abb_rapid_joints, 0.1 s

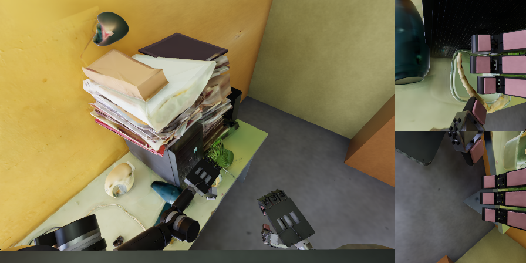R joints 99 -57 -154 -98 -86 42 100, 364 -288 147, 30 78 -55, 89 -44 -14, 48, tips -26 91 161, -30 138 166, -36 162 144, -32 181 117. L joints 49 118 150 15 122 -27 44, 547 -54 107, 1 -78 -63, -97 -16 18, 9, tips -20 -100 154, -23 -113 132, -34 -124 102, -35 -144 79. Torso joints 94. Base. Camera 110 -1 982, 67 0 -75, 0 -100 0
T_ROB_R: MoveAbsJ [98.7,-57.3,-154.3,-98.2,-86.4,42.3,99.8], vmax, fine, tool0;
T_ROB_R: g_MoveTo 47.8;
T_ROB_R: Set_thumb [-26.1,91.3,160.7];
T_ROB_R: Set_index [-30.2,138.1,165.7];
T_ROB_R: Set_middle [-35.5,162.1,144.0];
T_ROB_R: Set_ring [-31.7,181.3,117.1];
T_ROB_L: MoveAbsJ [49.4,118.1,150.4,14.8,122.5,-27.0,44.2], vmax, fine, tool0;
T_ROB_L: g_MoveTo 9.4;
T_ROB_L: Set_thumb [-20.0,-100.2,154.2];
T_ROB_L: Set_index [-22.6,-112.9,132.4];
T_ROB_L: Set_middle [-34.2,-123.6,102.5];
T_ROB_L: Set_ring [-35.1,-143.9,79.0];
Set_torso [94.1];
Set_base [0.0,0.0,0.0];

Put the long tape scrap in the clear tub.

T_ROB_R: g_MoveTo 46.9;
T_ROB_R: Set_thumb [-26.6,91.0,161.1];
T_ROB_R: Set_index [-29.9,138.6,166.2];
T_ROB_R: Set_middle [-35.7,161.9,143.8];
T_ROB_R: Set_ring [-31.4,181.8,117.5];
T_ROB_L: MoveAbsJ [48.5,117.7,146.7,17.1,124.7,-19.7,51.1], vmax, fine, tool0;
T_ROB_L: g_MoveTo 8.5;
T_ROB_L: Set_thumb [-19.4,-100.0,154.4];
T_ROB_L: Set_ring [-34.7,-144.3,79.3];
